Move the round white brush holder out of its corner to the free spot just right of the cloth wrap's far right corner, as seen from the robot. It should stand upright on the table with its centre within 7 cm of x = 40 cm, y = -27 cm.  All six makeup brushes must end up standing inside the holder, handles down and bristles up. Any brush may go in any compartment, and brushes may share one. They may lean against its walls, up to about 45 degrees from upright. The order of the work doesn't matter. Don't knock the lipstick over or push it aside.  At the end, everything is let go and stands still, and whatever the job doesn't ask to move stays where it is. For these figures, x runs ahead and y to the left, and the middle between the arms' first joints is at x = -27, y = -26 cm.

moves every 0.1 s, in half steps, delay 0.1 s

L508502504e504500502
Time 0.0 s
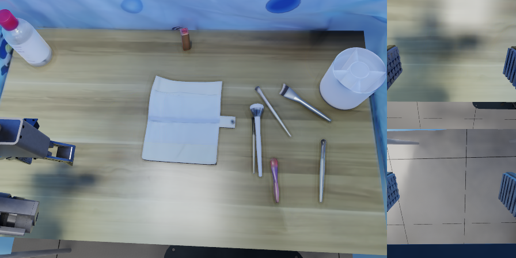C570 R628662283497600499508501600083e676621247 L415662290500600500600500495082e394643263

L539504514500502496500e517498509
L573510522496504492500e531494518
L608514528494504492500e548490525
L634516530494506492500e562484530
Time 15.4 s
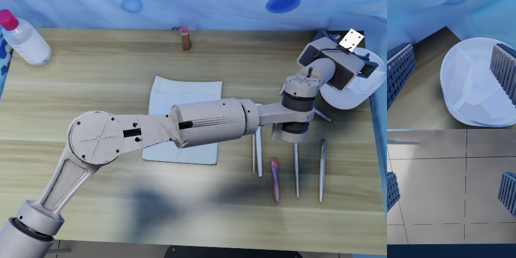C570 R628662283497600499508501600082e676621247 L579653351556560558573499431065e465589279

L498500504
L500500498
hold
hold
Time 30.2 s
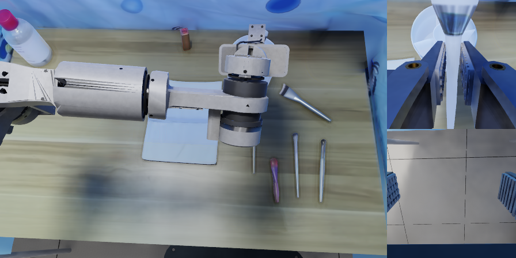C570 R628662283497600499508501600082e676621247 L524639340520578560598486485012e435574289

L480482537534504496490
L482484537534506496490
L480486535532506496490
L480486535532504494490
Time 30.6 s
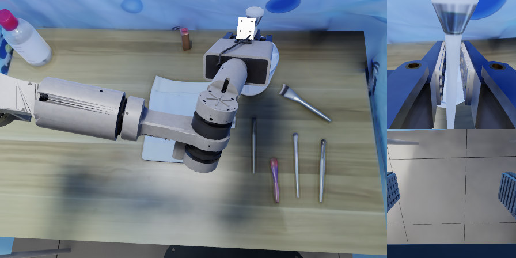C570 R628662283497600499508501600082e676621247 L522634348526561575597487478012e428577290

L482488533534504494490
L482490531534504496490
L484494529532502496490
L484494529532502496490
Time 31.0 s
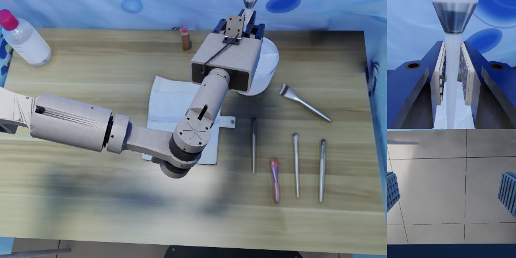C570 R628662283497600499508501600082e676621247 L520628355532537587595488471012e422585291

L485498525532504496490
L487498521532504496490
L487502519532504498490
L491508513518502499490
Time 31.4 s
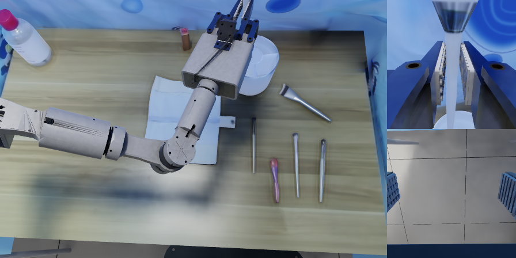C570 R628662283497600499508501600082e676621247 L518624358537512592593491464012e418593290

L492514506
L496508504
L498506502
L496506502
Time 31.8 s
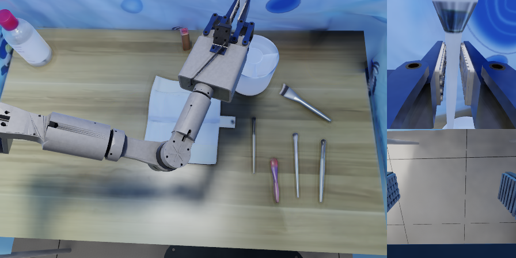C570 R628662283497600499508501600082e676621247 L517626360537508593593493463012e417597289

L498502502
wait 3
L500514502
L500526502498500500490
L498528504496500500490
L500522502
L500522502496500498490
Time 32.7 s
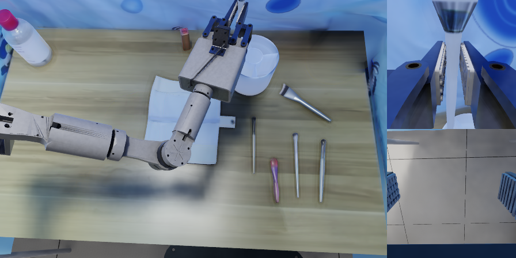C570 R628662283497600499508501600082e676621247 L516630361536509593593493464012e417599289

L502526502
L500528504496500500490
L500524504
L500522504
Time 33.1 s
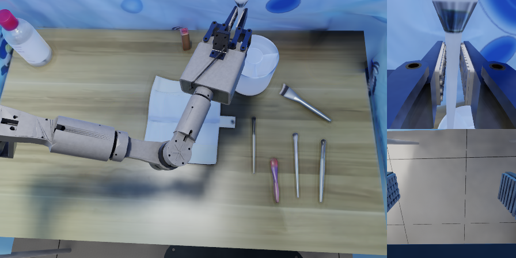C570 R628662283497600499508501600082e676621247 L517636361537511592593491464012e418601289

L500526502498500498490
L498530502496500498490
L500524502
L500522502496500500490
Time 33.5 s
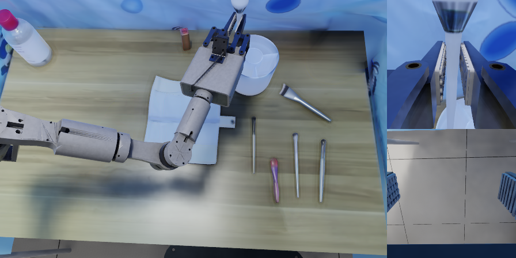C570 R628662283497600499508501600082e676621247 L517640362537513592593490464012e418603288

L500526502
L500526504496500500490
L500522502
L500522502498500498490
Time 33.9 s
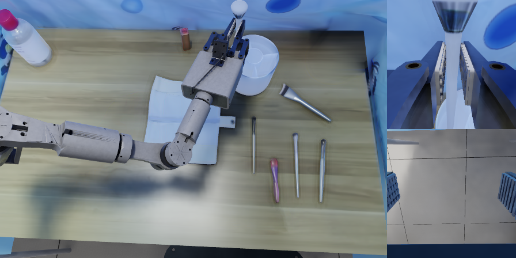C570 R628662283497600499508501600082e676621247 L517646363537515592593489464012e419605287

L500526504496500498490
L500530502
L500522502
L500518502498500500490
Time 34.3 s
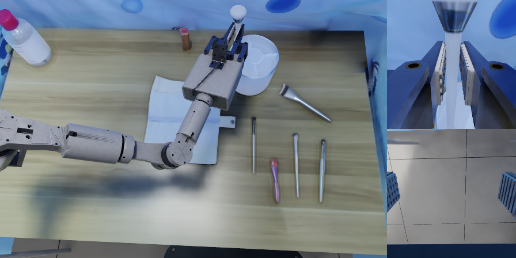C570 R628662283497600499508501600082e676621247 L517651363537517591593488464012e419607287

L500514502
L500508502498500498523
L498504500498500500523
L498500500500500500520
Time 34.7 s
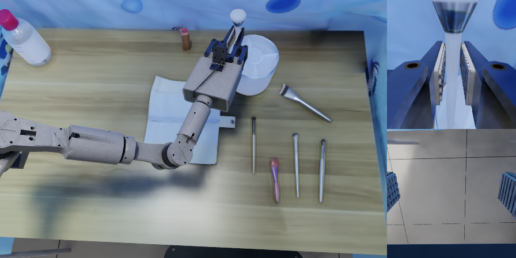C570 R628662283497600499508501600082e676621247 L517653363538518591593487464020e419609287

L500500500500500500506
hold
hold
hold
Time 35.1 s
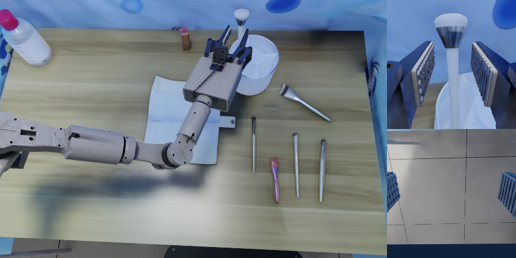C570 R628662283497600499508501600082e676621247 L517653363538518591593487464033e419608287

L493488482
L488476467
L487468449492496494517
L486460437483492489517
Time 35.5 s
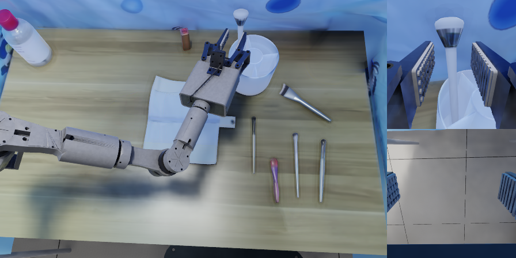C570 R628662283497600499508501600082e676621247 L515651358536519591593486466035e418607287

L508456435477490485513
L528456436471488484500
L547456451471488482500
L564452460471488480500
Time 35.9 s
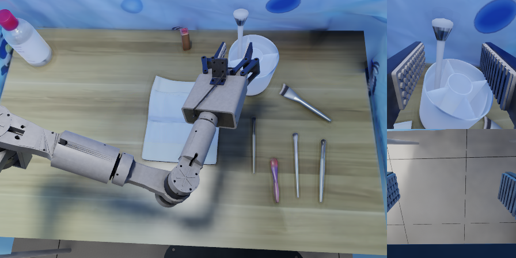C570 R628662283497600499508501600082e676621247 L519642344531534589593469480049e423603288

L570452470469488482500
L573450476469488482500
L545468487485492489500e546488495
L516488495e512504497
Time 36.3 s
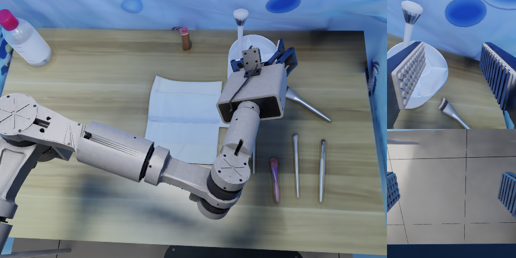C570 R628662283497600499508501600082e676621247 L531633339529547584590456494049e435598288

L502504496
hold
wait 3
L504502502498500498500e500502500
L514512507492498494500e510508497
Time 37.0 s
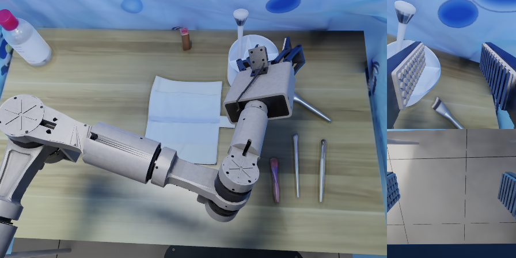C570 R628662283497600499508501600082e676621247 L532633339528547584589455495049e439599287

L527524514485494491500e522516493
L541534518479492487500e535522488
L549548519473490484500e543528483
L553560519467486480500e549532479
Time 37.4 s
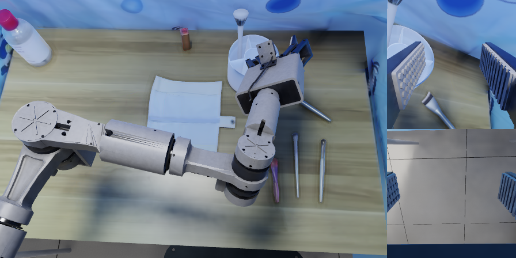C570 R628662283497600499508501600082e676621247 L538639343528555579586448505049e443602286

L553570517463484478500e553534475
L554580507461484476500e554536471
L550590499459482476500e552536467
L546592491459482478500e550534465
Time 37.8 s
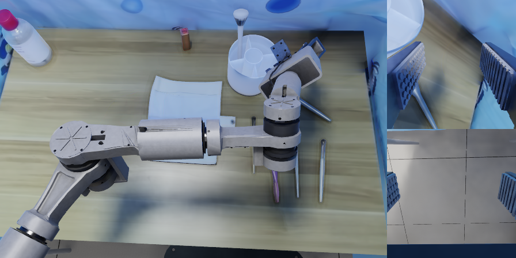C570 R628662283497600499508501600082e676621247 L550654346531570564574440530049e453609280

L539590484463482480500e546532465
L533588480465484482500e540528468
L525578479469486484500e532522472
L513558483479488489500e523516479
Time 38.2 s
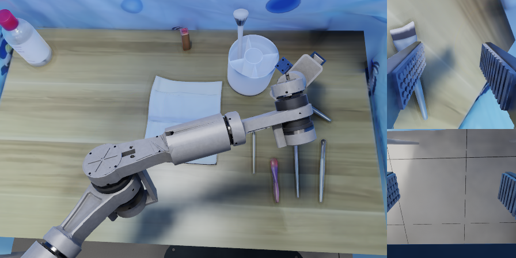C570 R628662283497600499508501600082e676621247 L557673343535581548560442555049e462615274

L509534485488494495500e515510487
L506514494494498498500e508502494
hold
hold
